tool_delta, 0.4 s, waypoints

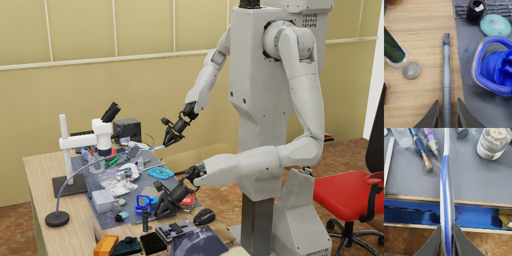R -134 849 2084, -62 71 -34, -49 -1 87, 13. L -130 893 1471, -69 67 -27, -36 0 93, 19. Camera 908, 0 34 94, 100 0 0

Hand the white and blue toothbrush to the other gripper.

R526482477505505507494 L504508455495502496499
